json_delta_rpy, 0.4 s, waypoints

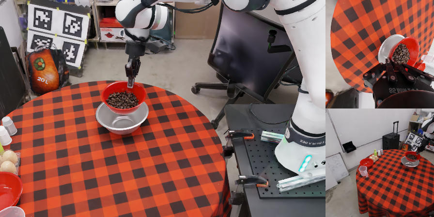R 568 -292 145, 15 39 -91, 24 88 41, 7. Camera 458 729 889, -1 -76 -65, -100 1 0

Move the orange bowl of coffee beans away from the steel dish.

{"arm": {"position": {"x": -179.9, "y": 13.3, "z": 8.2}, "rotation": {"roll": 1.1, "pitch": 2.2, "yaw": 0.0}, "grip": 0.00}}
